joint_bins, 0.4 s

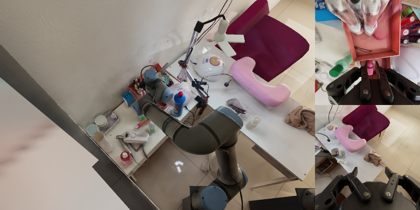R joints -73 -55 -113 -76 82 15, 379 -365 417, 46 0 -89, -1 -100 0, 87. L joints -50 -119 -90 -64 90 3, 572 603 87, -4 -3 -100, 58 -82 0, 27. Camera -54 558 1281, 46 2 -89, 2 -100 -1

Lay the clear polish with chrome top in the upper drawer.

128 128 128 128 128 128 254 129 141 117 144 126 129 79
